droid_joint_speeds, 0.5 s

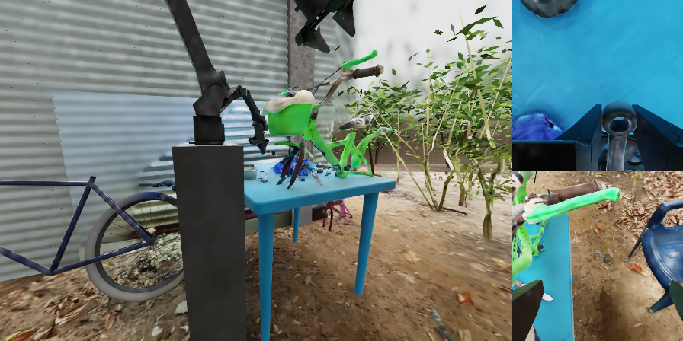R joints 0 69 73 -44 0 0, 348 -211 458, 76 0 -65, -1 -100 0, 86. L joints 40 143 102 -46 11 -101, 383 484 103, 17 -11 -98, 63 77 2, 17. Camera -13 -641 205, 29 94 -19, 96 -29 0

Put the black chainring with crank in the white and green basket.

[-0.01, 0.00, 0.00, 0.00, -0.01, -0.01, 0.00, -0.02, -0.15, -0.03, -0.10, -0.01, 0.12, 1.00]
